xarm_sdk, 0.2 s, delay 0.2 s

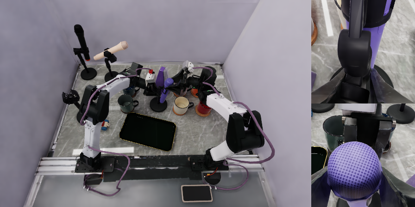R 359 -89 253, 21 98 -4, 98 -21 2, 50. L 382 -36 137, -25 -94 -25, -97 25 2, 23. Camera -124 7 858, 51 -3 -86, -2 -100 2
right.set_servo_cartesian([359.1, -88.6, 252.6, 150.8, -87.5, 106.8])
right.set_gripper_position(477)
left.set_servo_cartesian([381.5, -36.0, 136.5, 175.5, -75.6, -100.2])
left.set_gripper_position(220)

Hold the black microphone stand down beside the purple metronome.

right.set_servo_cartesian([353.6, -92.6, 297.8, 219.8, -85.6, 38.9])
right.set_gripper_position(75)
left.set_servo_cartesian([379.8, -36.3, 136.4, 173.8, -75.8, -98.9])
left.set_gripper_position(0)
